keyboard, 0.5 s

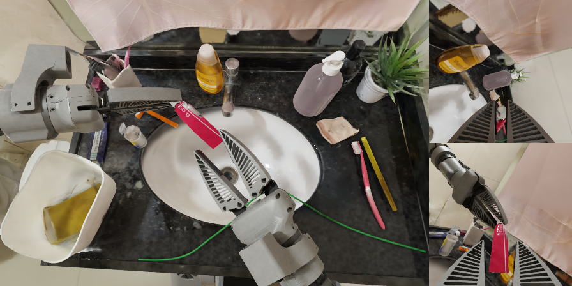R -18 403 133, -55 -5 83, 74 -50 46, 49. L -89 380 216, 93 28 24, 33 -92 -19, 16. Camera 550, -4 94 33, 100 4 0

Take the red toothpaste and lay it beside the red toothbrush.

R> a37 r4 w49 k2 q2 j1 L> x4
